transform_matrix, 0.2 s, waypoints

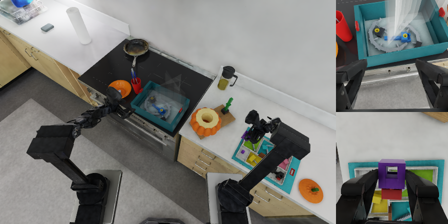R 338 -467 130, 21 25 -95, 81 -58 3, 40. L 427 208 250, 61 -51 -60, -64 -77 0, 78. Camera -99 -23 1082, 51 2 -86, 5 -100 1
right matrix: 0.542 0.814 0.210 0.338 0.775 -0.581 0.250 -0.467 0.325 0.027 -0.945 0.130; gripper: 0.040
left matrix: 0.463 -0.639 0.614 0.427 -0.380 -0.769 -0.514 0.208 0.800 0.004 -0.600 0.250; gripper: 0.078

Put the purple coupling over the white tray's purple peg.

right matrix: 0.534 0.824 0.188 0.295 0.774 -0.566 0.283 -0.470 0.340 -0.006 -0.941 0.106; gripper: 0.030
left matrix: 0.464 -0.639 0.614 0.427 -0.382 -0.769 -0.512 0.208 0.799 0.003 -0.601 0.250
